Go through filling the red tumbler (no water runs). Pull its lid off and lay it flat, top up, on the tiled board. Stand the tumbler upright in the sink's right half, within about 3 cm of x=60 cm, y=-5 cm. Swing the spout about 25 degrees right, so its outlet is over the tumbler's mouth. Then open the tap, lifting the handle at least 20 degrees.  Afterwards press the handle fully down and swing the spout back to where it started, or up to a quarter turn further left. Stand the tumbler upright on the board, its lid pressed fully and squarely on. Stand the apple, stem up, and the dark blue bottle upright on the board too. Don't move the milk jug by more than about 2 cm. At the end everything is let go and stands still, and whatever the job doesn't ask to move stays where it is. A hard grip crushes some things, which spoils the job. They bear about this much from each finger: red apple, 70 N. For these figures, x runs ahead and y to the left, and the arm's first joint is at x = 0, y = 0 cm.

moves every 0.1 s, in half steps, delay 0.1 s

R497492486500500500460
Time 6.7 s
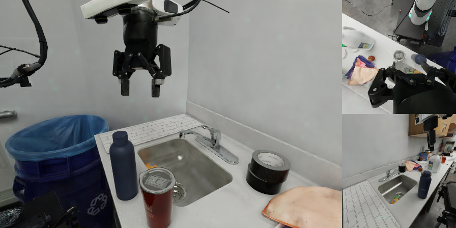C522 R478526339495597476415509552088e398440272

R495484469502498500460
R492514451508496499460
R492544435512492499460
R493598447524484498465
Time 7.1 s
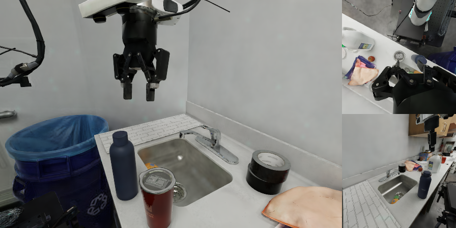C522 R477527337495597476415508552059e396441270

R497642466533478495475
R495662490535474493485
R491666509535476493500
R489636515528480496500
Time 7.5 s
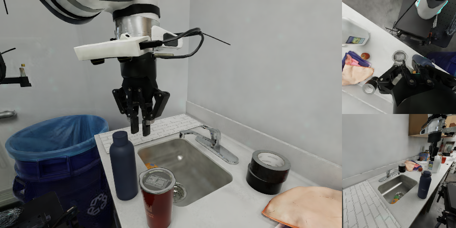C522 R478546333498599489410504544029e394442265

R489610515522486498500
R495566514514492499500
R499534512510494501500
R501512512508496501500
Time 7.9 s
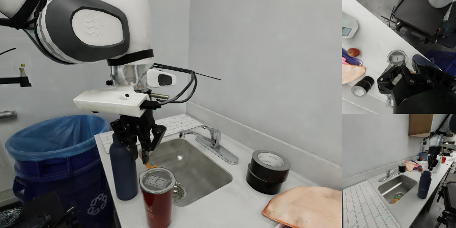C522 R477562333501600497408502539029e396441265

R503502510506498501500
R503500510506498501500
R501500508506498501500
R501500506
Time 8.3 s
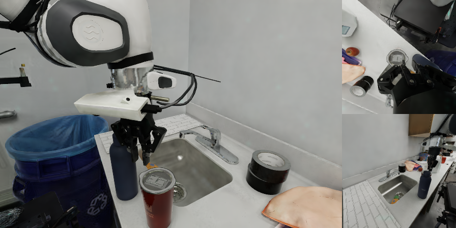C522 R477563334501600499408501538029e396441266

R500502504
hold
hold
hold
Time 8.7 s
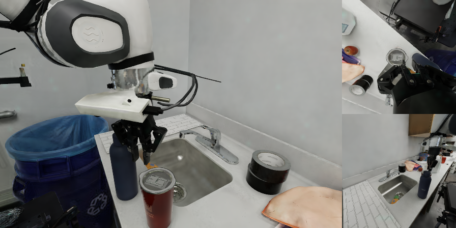C522 R477563334501600500407500538029e397441265

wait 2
R506528503
R509556507500502500500
R509568507
R507570507
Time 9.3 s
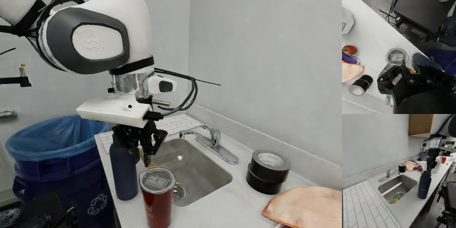C522 R477566335501600502407501538029e398441267

R506552505
R506534505
R502520502
R500512500
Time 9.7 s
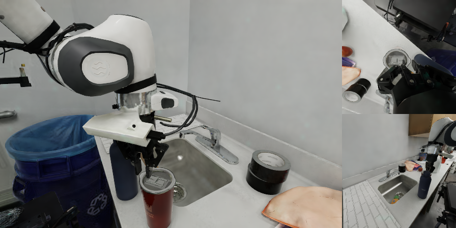C522 R478574335501600501408500538029e404440272

R496510498
R494510495
R492512495
R491514493
R491516493498500502471
R491518493498500502471
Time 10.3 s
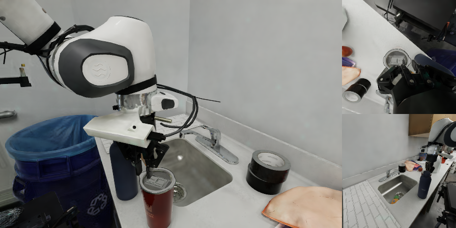C522 R478574336501600501408501538027e404440273

R491518493498500502474
R491518493498500502484
R491518493498500502486
R491518493498500502486
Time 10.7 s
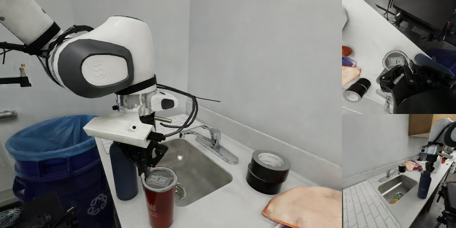C522 R478574336501600501408501538014e404440273

R491506493498500502486
R491496493
R491478493
R491460493
R491436493
R494412495
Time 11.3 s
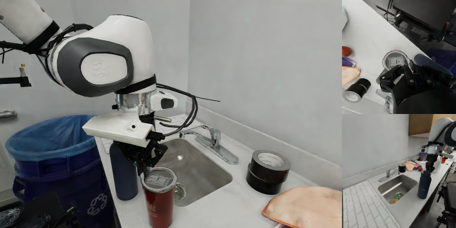C522 R478573335501600501408500538014e403440272

R494424495
R494444495
R495468493
R495482493
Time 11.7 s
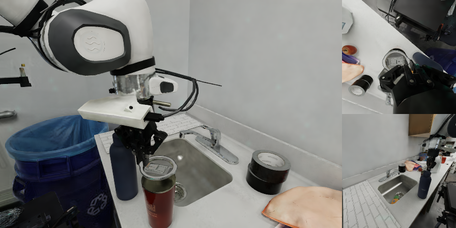C522 R478565336501600502408500538014e398441266

R495488493
R495490493
R498488496
R500490498
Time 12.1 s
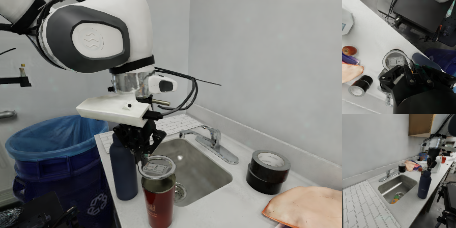C522 R477564335500600502408500538014e397441266

R502492500
R502496498
hold
R502502496
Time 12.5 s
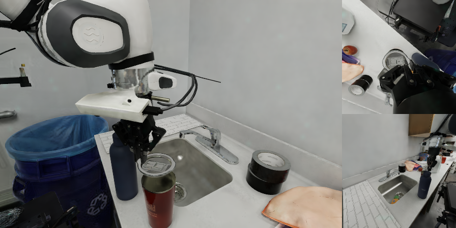C522 R477563335500600501407500538014e397441265

R502502496
R502502496
R502502496
R502502496
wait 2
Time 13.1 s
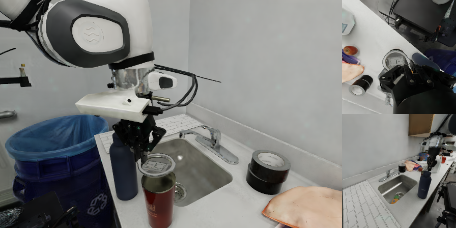C522 R477563335500600501408500538014e397441265

hold
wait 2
R499486516
R499468532
R495460578
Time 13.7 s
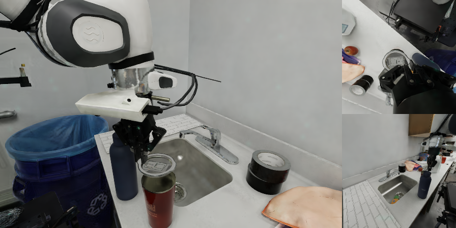C522 R477562335501600500408501538014e397441266

R491456620
R478468659
R468486684501498506490
R449504688499496508490
